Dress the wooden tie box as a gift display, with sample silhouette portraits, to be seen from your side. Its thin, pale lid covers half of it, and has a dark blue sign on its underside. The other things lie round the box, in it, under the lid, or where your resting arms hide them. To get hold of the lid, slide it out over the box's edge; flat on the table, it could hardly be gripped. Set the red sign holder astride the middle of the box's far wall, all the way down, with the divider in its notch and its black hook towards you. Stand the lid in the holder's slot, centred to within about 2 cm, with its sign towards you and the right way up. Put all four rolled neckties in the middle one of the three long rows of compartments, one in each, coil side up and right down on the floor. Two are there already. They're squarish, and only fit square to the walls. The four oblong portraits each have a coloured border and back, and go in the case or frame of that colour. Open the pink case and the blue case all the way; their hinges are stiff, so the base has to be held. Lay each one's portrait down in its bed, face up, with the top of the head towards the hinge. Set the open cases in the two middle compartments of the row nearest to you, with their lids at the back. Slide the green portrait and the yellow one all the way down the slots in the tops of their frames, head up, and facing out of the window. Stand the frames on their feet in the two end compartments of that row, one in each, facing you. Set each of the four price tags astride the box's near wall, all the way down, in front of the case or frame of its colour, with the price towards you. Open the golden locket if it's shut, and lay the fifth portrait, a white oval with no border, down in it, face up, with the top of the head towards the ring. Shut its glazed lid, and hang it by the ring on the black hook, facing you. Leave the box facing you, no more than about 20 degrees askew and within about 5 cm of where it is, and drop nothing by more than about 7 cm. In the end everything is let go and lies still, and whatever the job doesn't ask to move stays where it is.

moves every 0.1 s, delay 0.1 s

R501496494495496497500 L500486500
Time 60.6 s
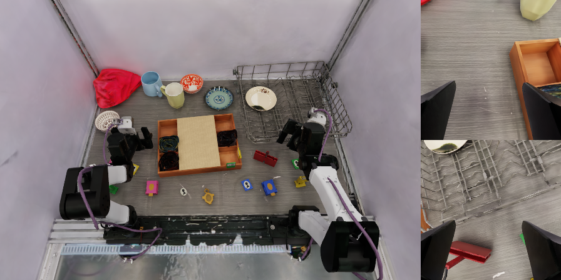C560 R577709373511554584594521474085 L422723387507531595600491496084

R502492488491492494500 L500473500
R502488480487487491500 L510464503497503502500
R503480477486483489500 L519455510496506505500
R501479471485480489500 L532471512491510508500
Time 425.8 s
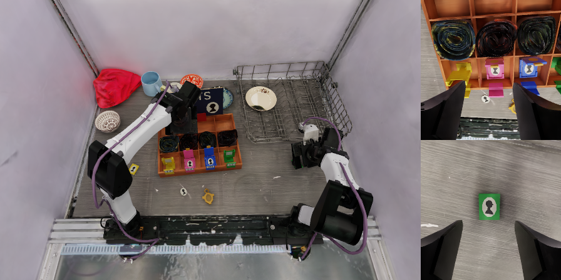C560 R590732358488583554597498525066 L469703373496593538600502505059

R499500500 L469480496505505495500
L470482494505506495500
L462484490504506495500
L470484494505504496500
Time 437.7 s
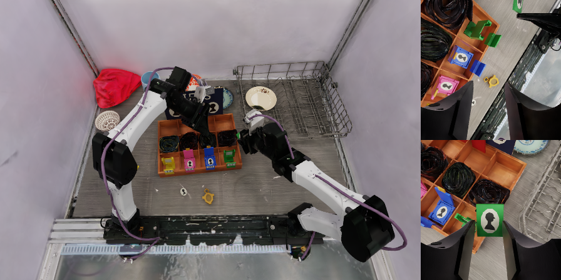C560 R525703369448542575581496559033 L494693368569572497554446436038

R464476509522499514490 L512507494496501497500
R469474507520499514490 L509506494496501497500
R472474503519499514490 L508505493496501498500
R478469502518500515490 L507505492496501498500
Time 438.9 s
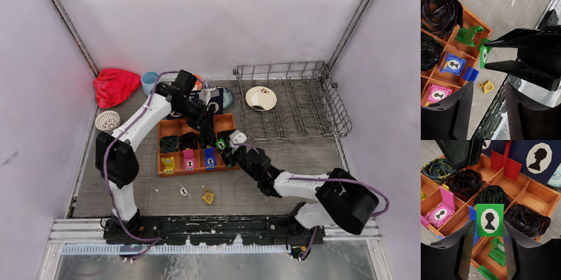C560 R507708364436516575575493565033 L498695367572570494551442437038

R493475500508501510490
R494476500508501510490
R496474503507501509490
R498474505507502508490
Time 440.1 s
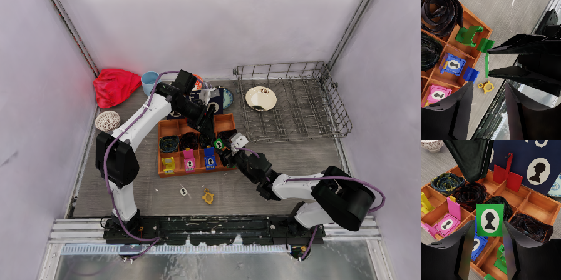C560 R505704363436505576576495565033 L498695367572569494551442437038

R498494502
R499497502
hold
hold
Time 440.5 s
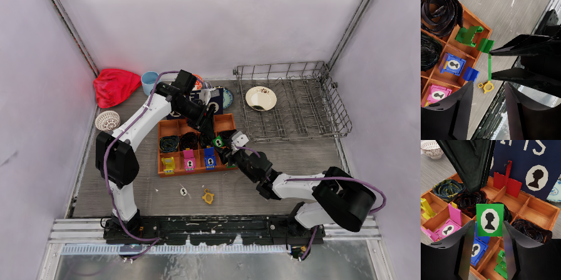C560 R504702363436503576576495564033 L498695367572569494551442437038

R500502500
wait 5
R500502500
R501502500
R500502500 L505503501500500500490
R500502500 L509506500500500499490
L510508501500500499493
R500502500 L512508501
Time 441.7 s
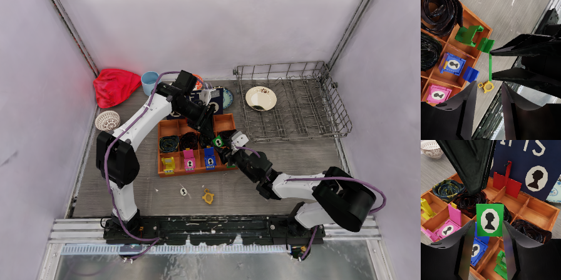C560 R504702363436502576576495564033 L498695366571570493551442437028

R500502500 L512508501
L511508501
L511509501
L510509502
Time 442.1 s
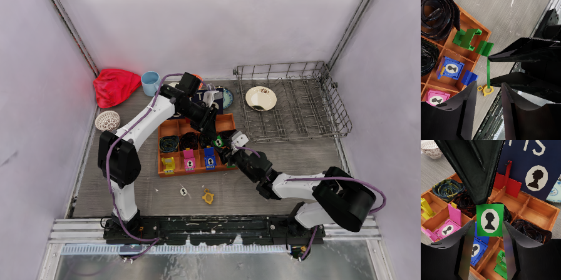C560 R504702363436503576576495564033 L501697366572569492550441436028

L510509503
L508507503
L506505503
L504503503
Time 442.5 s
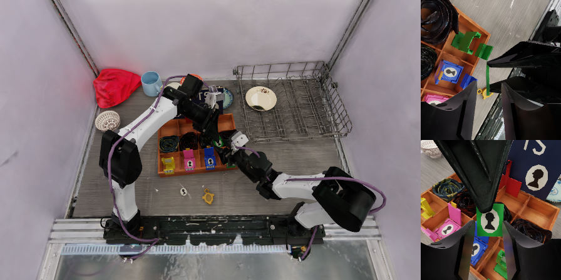C560 R504702363436503576576495564033 L503699366572569492550441436028

L503503502
L503503502
L502503502
L502501501
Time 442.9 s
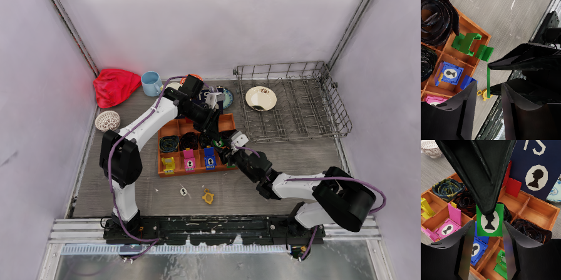C560 R504702363436503576576495564033 L503700366572569493550441437028

hold
hold
hold
hold
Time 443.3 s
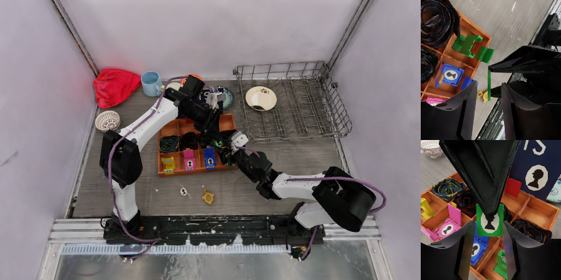C560 R504702363436503576576495564033 L504700366572569494551441437028

hold
L499499500500500500472
L499499500500500500472
L499499500500500500483
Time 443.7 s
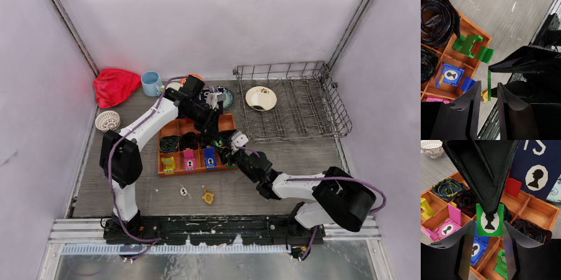C560 R504702363436503576576495564033 L504700366572569494551441437017

hold
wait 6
R500500500499500500516
R500501500499500500516
R500500500499500500516
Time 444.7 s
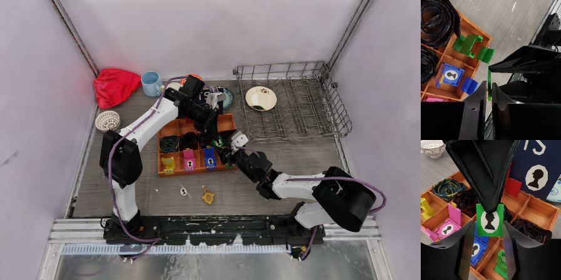C560 R504702363436503576576495564040 L504700367572569494551441437003

hold
hold
hold
hold
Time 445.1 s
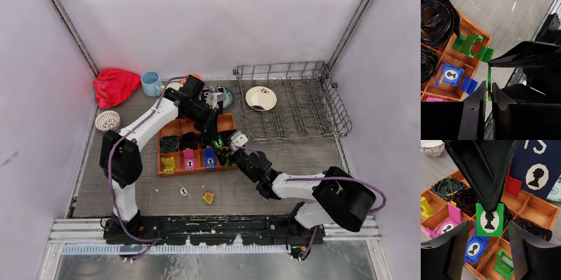C560 R504702363436504576576494564048 L504700366572569494551441437003

hold
R500498500
R500498500
R500498499
R500498499
R500498500
R501498500
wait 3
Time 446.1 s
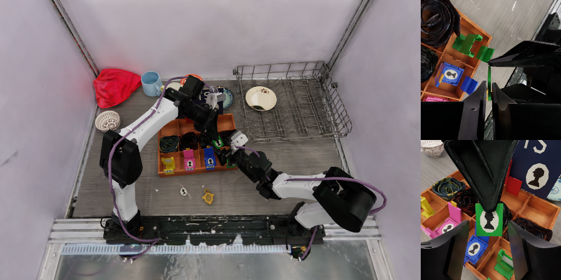C560 R504702363436504576576495564048 L504700366572569494551441437003

hold
hold
R509500490
R517500479
R529502478498502498500
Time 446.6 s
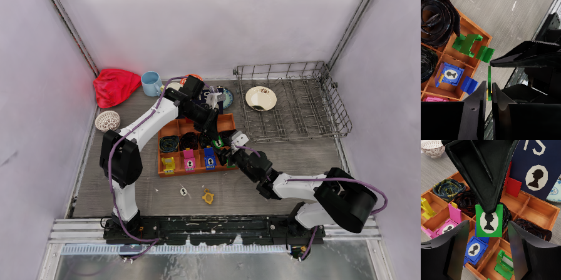C560 R505700362436502576576495564048 L504700366572569494551441437003

R536512481493504494500
R538521495487507489500
R540530505481509484500
R543536508476510482500 L506502499506505503498
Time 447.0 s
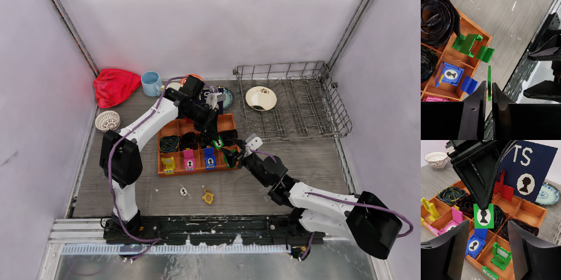C560 R514693358438499578578497562048 L504700366572569494551441437003

R542531504475509483500 L511505498512510506498
R543526496475508485500 L515508498517514508498
R546525490474508486500 L517512499519517510498
R534527489478505488500 L510515502515512509498
